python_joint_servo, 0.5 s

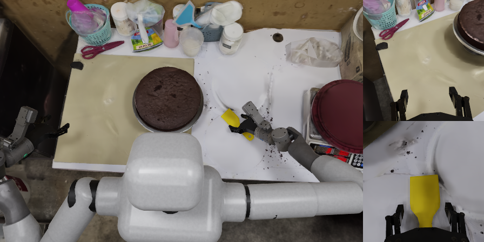R joints 82 85 -128 -110 62 3 9, 359 -269 32, 50 49 -72, 70 -72 -1, 72. L joints 55 32 -79 -127 -34 47 -68, 258 427 253, 73 -34 -59, -39 -92 3, 72. Camera -30 -17 1190, 31 0 -95, 4 -100 1
right.servo_j([1.425, 1.487, -2.236, -1.915, 1.074, 0.053, 0.151])
right.gripper.move(0.072)
left.servo_j([0.956, 0.551, -1.373, -2.212, -0.601, 0.812, -1.186])
left.gripper.move(0.072)

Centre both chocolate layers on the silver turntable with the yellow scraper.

right.servo_j([1.481, 1.605, -2.189, -1.989, 1.036, 0.144, 0.227])
